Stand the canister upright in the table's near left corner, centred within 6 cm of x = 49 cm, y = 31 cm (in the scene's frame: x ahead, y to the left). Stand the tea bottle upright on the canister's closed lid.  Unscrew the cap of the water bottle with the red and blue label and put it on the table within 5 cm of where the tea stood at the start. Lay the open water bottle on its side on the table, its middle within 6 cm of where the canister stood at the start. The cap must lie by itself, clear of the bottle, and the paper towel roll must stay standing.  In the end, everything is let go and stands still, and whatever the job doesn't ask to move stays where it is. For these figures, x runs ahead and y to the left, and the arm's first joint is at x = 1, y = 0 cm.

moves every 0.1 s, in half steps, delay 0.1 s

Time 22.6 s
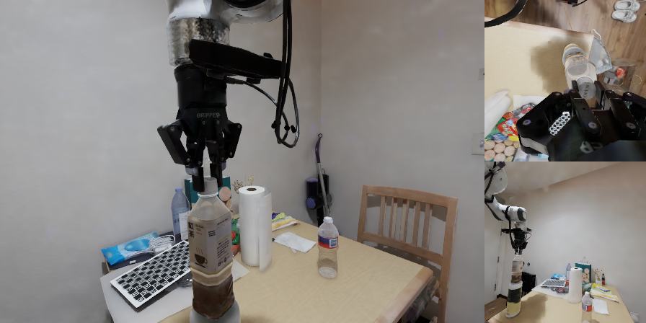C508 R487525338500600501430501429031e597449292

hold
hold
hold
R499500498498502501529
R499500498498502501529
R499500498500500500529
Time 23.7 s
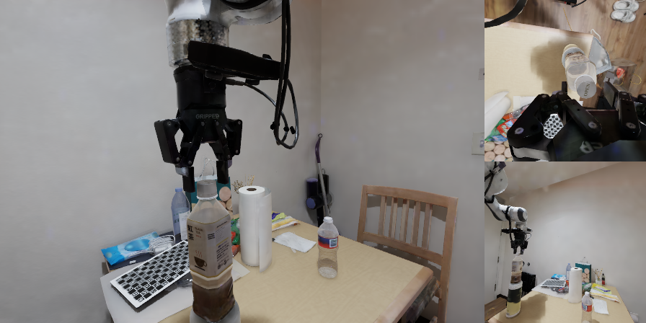C508 R486525338500600500429500430060e597449292

R502504499
R502504499
R502504499
R502504499
hold
R503470501
R504436502
R534422540500516500500
R570416574499530498500
R602448608499544498500
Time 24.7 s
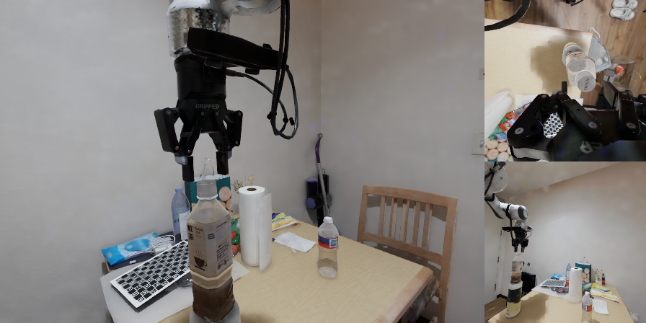C508 R487520340499600501426500432060e598449292

R621478627498552497500
R629518627498556497500
R629548620498558497500
R621570611498556497500
R613580606501556497500
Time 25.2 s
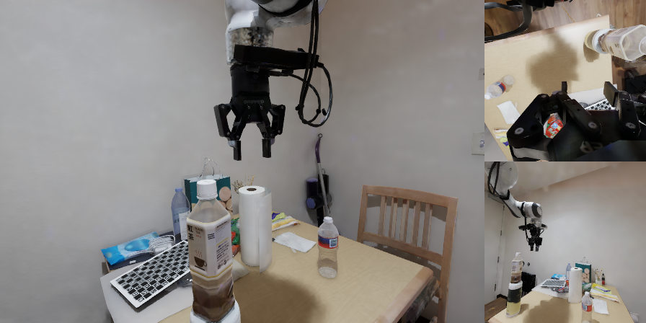C508 R508519365500600500408500461060e604448295

R610584606502556499500
R608586605502556499500
R607586608502556499500
R605588612502556499500
R601590614502556499500
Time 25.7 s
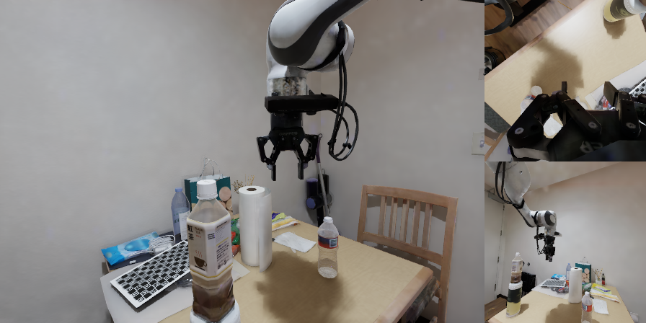C508 R528535387500600500400500497060e606448298

R599592615500556500500
R598592616500556500500
R596592617500556500500
R595592620499554498500
R594590621499554498500
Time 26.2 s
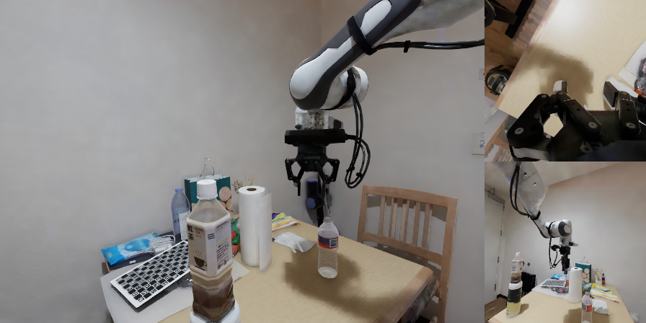C508 R549553408500600500406500534060e602451307

R591580627499554498500
R589572633499554498500
R574552619499544498500
R559536602499536498500
R529518569499522498500
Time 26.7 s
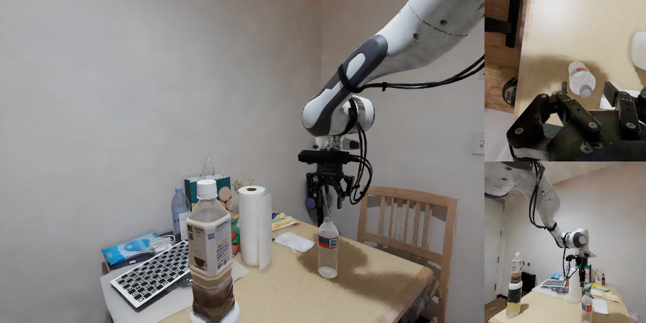C508 R568567428500600500422500563060e596458319

R508506542500510500500
R493498523
R491496512
R492494510
R493496507
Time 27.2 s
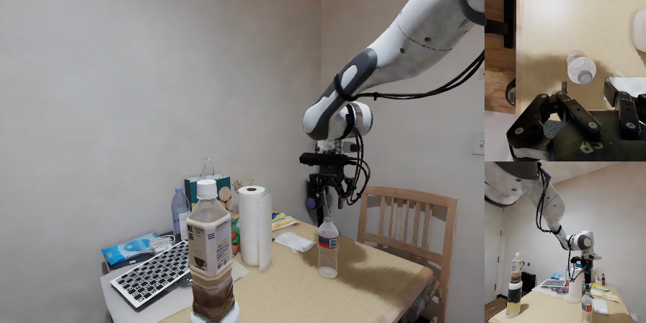C508 R571569434500600501427500568060e595461324

R496498505
hold
hold
hold
hold
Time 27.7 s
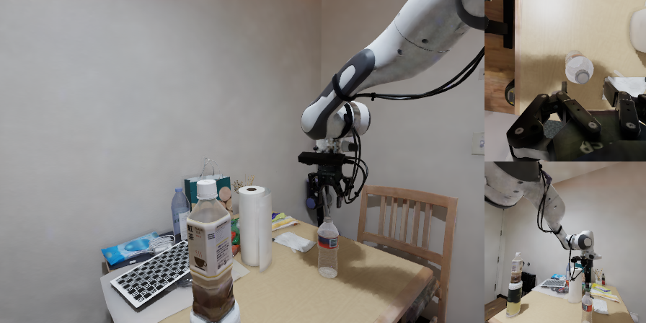C508 R570569435500600500427500568060e594462325

hold
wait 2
R497522499
R495546503
R495558503
R497562507
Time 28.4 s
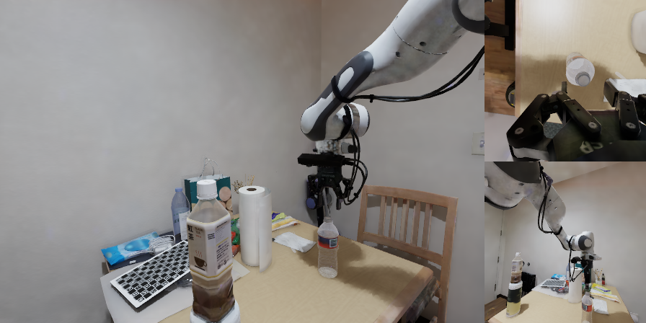C508 R569571435500600499427501569060e594462326

R499556510
R501548509
R503530508
R503516508
R503506505
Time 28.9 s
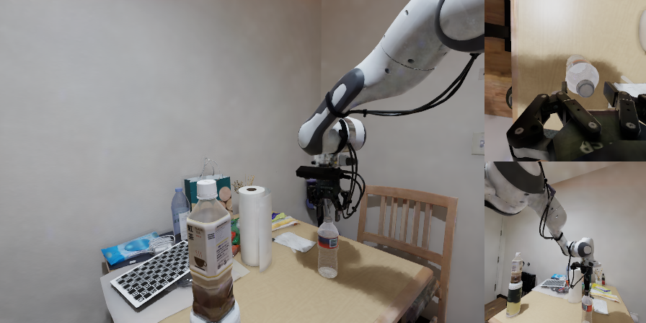C508 R569580435501600498428502569060e591466330

R501502506
R501500506504496502460
R501502506504496502460
R502502503503498501460
R503502501503498501460
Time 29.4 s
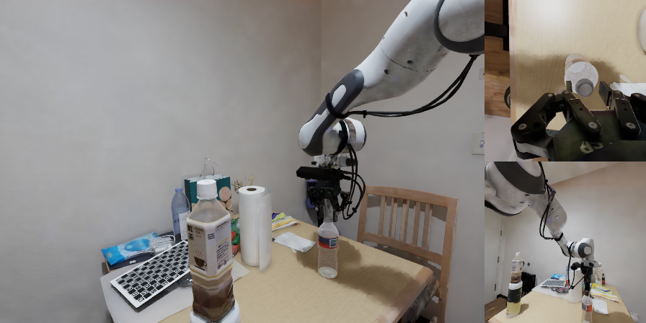C508 R569581436500600499427501569042e591466330

R501504497502498499463
R501504494500500500472
R501504494500500500472
R501502494500500500472
R501502494
R501502494
R501502494
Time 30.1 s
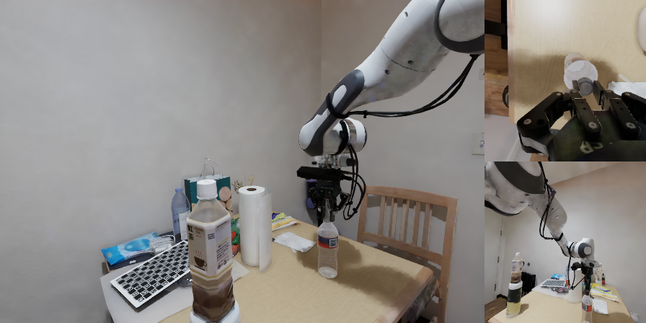C508 R569581436500600500427500568029e591466330

R500502496
R500508496
R500512496
R501512497499452498490
R501512497499404498490
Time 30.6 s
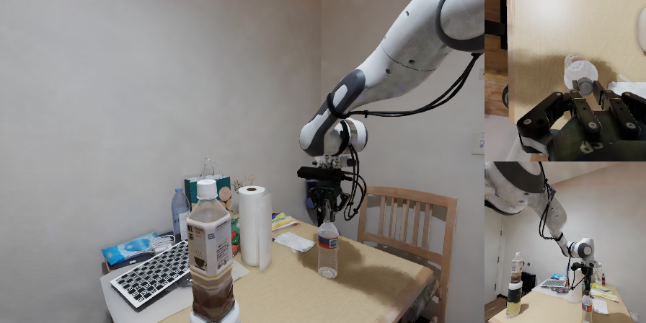C508 R569581436500600500425500566029e592466330

R501512497499368498490
R502512496499352498490
R502512496499346498490
R502512496499342498490
R501512494501340497490
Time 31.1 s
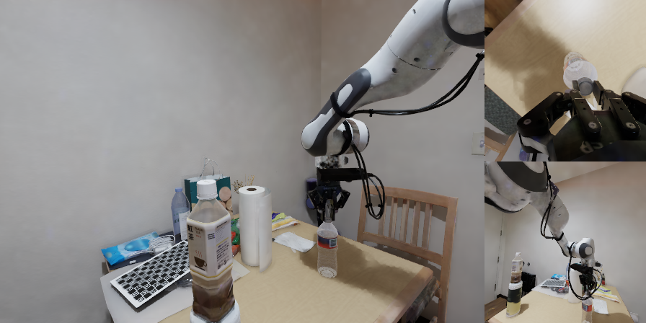C508 R569581436499600501401499489029e595465331

R501512494500340496490
R501512494500340496490
R504512495500340496490
R505514497500340496490
R508514497500340496490
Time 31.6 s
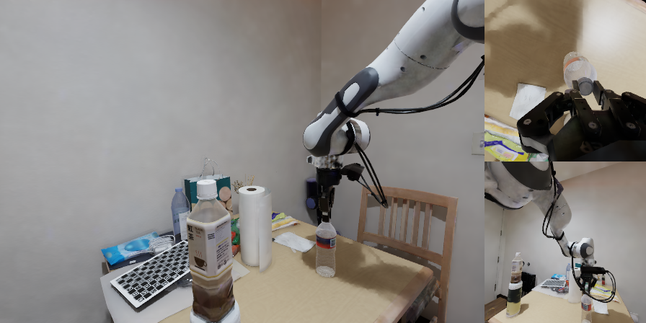C508 R569581436499600501459501409029e599465332

R512510497498386497490
R515506498498434497490
R516498499498470497490
R515490498499488494490
R515476498499494494490
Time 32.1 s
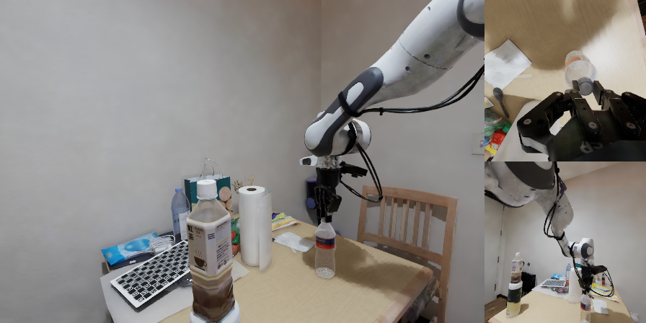C508 R568581436497600501515501401029e602464333

R513464499499498494490
R515450498
R516436499
R517442501
R515454502
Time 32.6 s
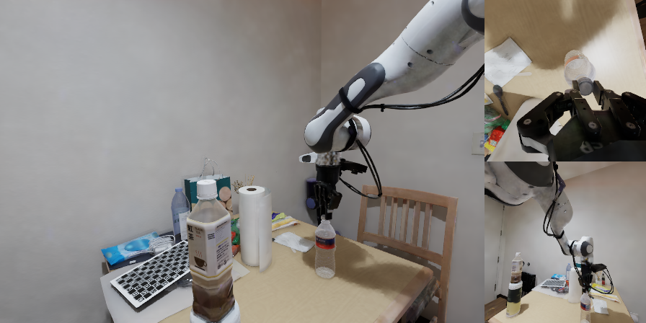C508 R568577436498600501517501401029e602463332

R517468504
R515478505
R515482505
R516482507
R514482508
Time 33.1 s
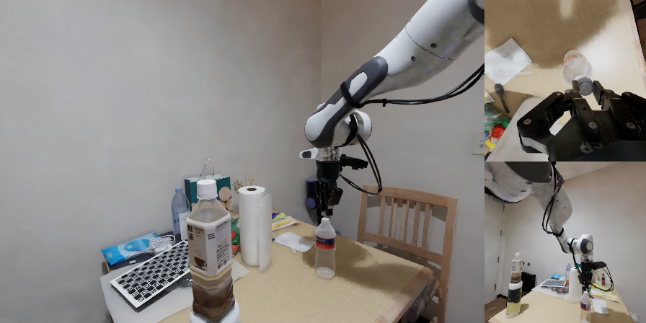C508 R568574435499600501517501402029e603462330

R510484508
R504490507
R500496504
hold
R497504499
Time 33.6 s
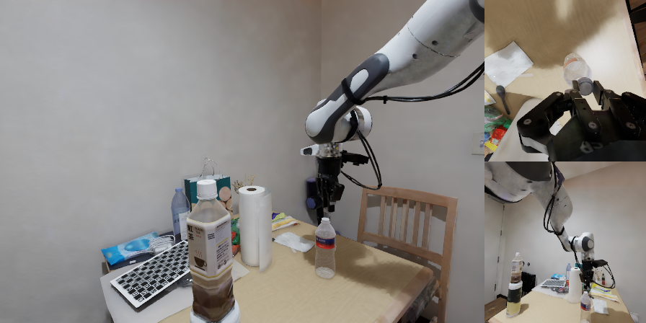C508 R570572436500600500517500402029e603462330

R497504499
R497504499
R497504499
R497504499
R497504499
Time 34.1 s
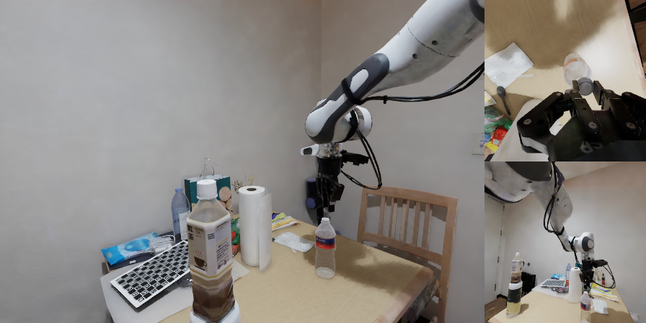C508 R570572436500600500517500401029e603462330

R497504499
R498504501
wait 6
R526498489
R551498476
R589516457
R617534439
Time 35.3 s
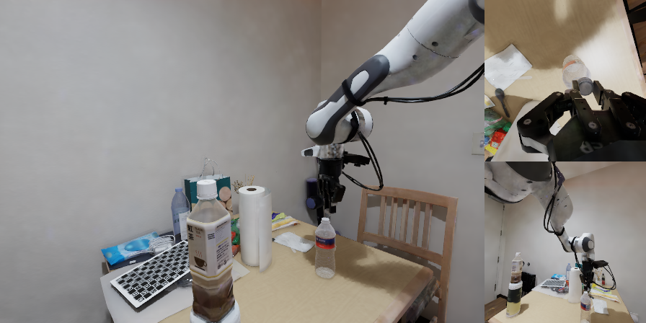C508 R573573435501600499516499401029e604462330

R620570432
R609598430502494503490
R588624433502494503490
R572638441503494505490
R560642453503496505490
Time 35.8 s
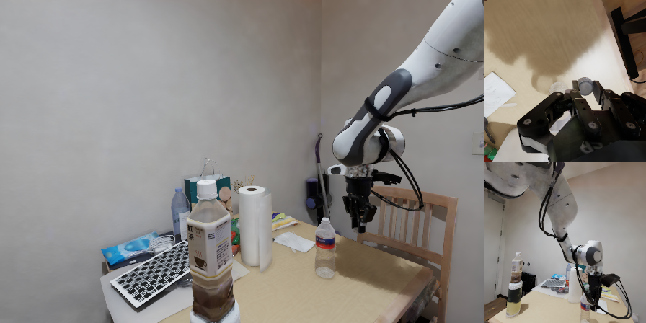C508 R592589426502600499515499401029e608461329

R554644462503496505490
R542634474501498506490
R532622483
R516608492
R506598499503498505490
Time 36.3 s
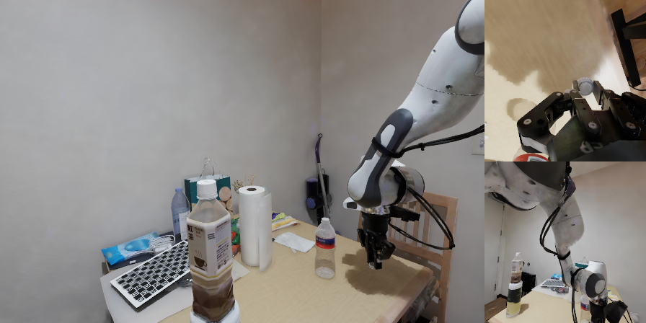C508 R601615420502600499516498401029e609468339

R499572503503498505490
R498552508503498505490
R498534513503498505490
R498524513503498505490
R498514513503498505490
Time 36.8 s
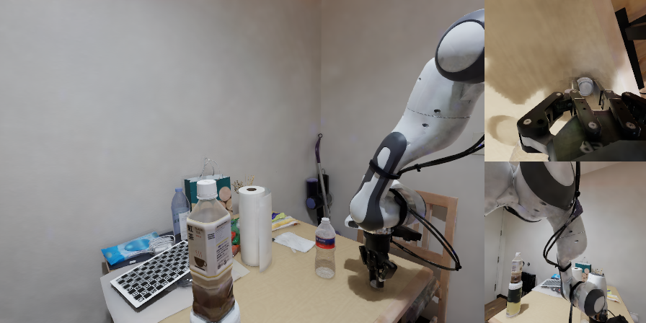C508 R602628418502600499516498401029e608475345

R499508510503498505490
R499504510503498505490
R499504510503498505490
R499504510503498505490
R499504510503498505490
R499504510503498505490
R499504510
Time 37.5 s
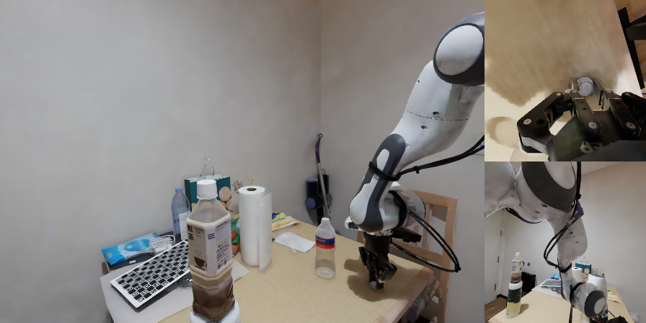C508 R602629419502600499517498401029e608476346

R499504510
R499504510
R499504510
R499504510
R499504510
R499504510504500502520
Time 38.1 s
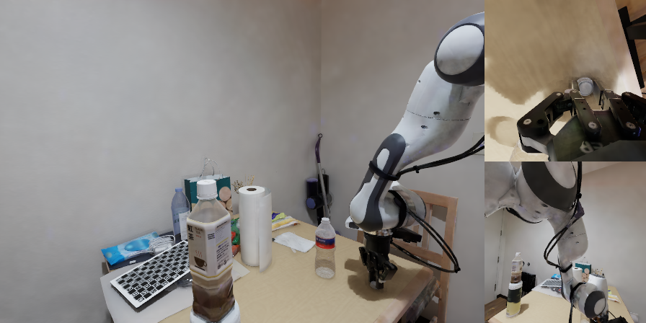C508 R602629419501600499517499401029e608476346

R499504510504500502520
R499504510504500502520
R499504506501500502513
hold
hold
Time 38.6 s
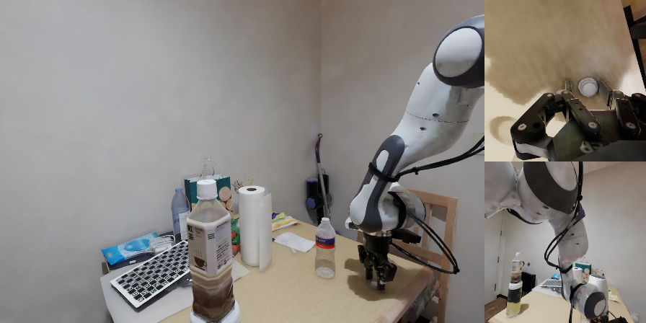C508 R602629420500600500517500401049e608477347

R501496497
R501496497
R501496497
R500496496
R500496496
R500496496
R499466494501500497540
R497436492502498496540
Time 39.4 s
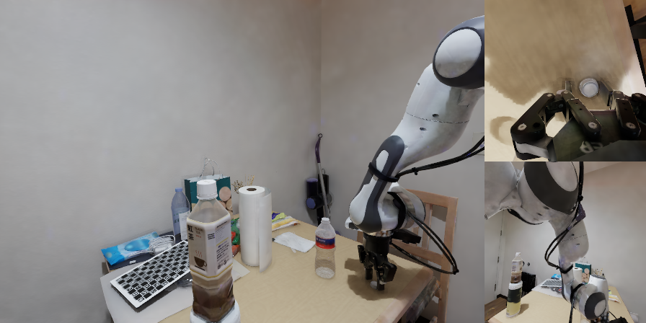C508 R601630420500600500517500401050e608476346

R483400468507492481537
R470370441510486468528
R452372407515482456518
R435384385519480451508
R434402374521480450500
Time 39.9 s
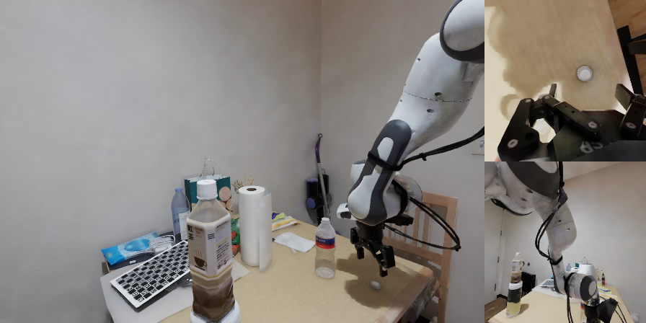C508 R597614418515599508527504404089e601467335

R440418373522480449500
R442424392523482450500
R443426415526482451500
R434428461526480451500
R425430500528478450500
